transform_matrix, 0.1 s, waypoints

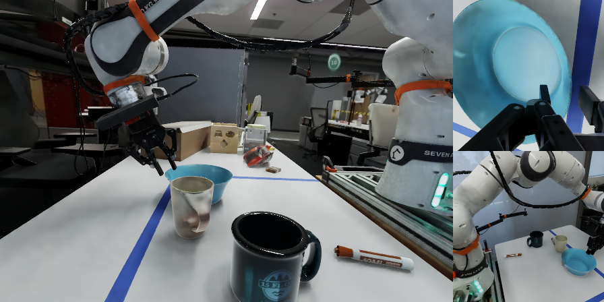R 603 -103 78, -45 1 -89, 89 0 -45, 36. Camera 500 466 258, -9 -97 -22, -100 8 6
matrix: 0.011 0.893 -0.450 0.603 1.000 -0.005 0.014 -0.103 0.010 -0.450 -0.893 0.078; gripper: 0.036

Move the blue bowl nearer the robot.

matrix: 0.022 0.899 -0.437 0.599 1.000 -0.019 0.011 -0.103 0.001 -0.437 -0.900 0.056
